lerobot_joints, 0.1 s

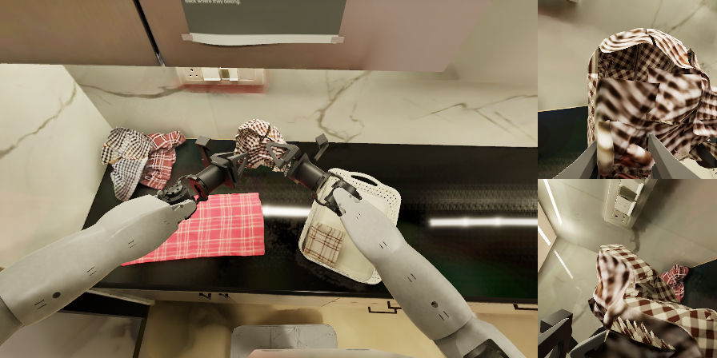R joints -5 -20 31 97 -86 -15 6, 578 44 290, 67 74 0, 29 -26 -92, 89. L joints 23 56 -59 -101 77 -9 4, 581 135 266, 74 -65 -17, -54 -72 43, 34. Torso joints -63. Base. Head 0 60. Camera 163 61 869, 50 0 -87, -1 -100 -1
{"right_j1.pos": -4.9, "right_j2.pos": -20.3, "right_j3.pos": 31.4, "right_j4.pos": 97.0, "right_j5.pos": -86.0, "right_j6.pos": -15.3, "right_j7.pos": 6.4, "right_grip.pos": 99, "left_j1.pos": 23.1, "left_j2.pos": 55.9, "left_j3.pos": -58.7, "left_j4.pos": -101.3, "left_j5.pos": 76.9, "left_j6.pos": -9.1, "left_j7.pos": 3.7, "left_grip.pos": 38, "t1.pos": -63.1, "forward.pos": 0.0, "left.pos": 0.0, "turn_left.pos": 0.0, "pan.pos": 0.0, "tilt.pos": 60.4}

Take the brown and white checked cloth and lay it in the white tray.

{"right_j1.pos": -5.4, "right_j2.pos": -19.8, "right_j3.pos": 31.6, "right_j4.pos": 96.4, "right_j5.pos": -85.8, "right_j6.pos": -15.3, "right_j7.pos": 6.4, "right_grip.pos": 96, "left_j1.pos": 23.1, "left_j2.pos": 55.9, "left_j3.pos": -58.7, "left_j4.pos": -101.3, "left_j5.pos": 76.9, "left_j6.pos": -9.1, "left_j7.pos": 3.7, "left_grip.pos": 0, "t1.pos": -63.1, "forward.pos": 0.0, "left.pos": 0.1, "turn_left.pos": 0.0, "pan.pos": 0.0, "tilt.pos": 60.4}
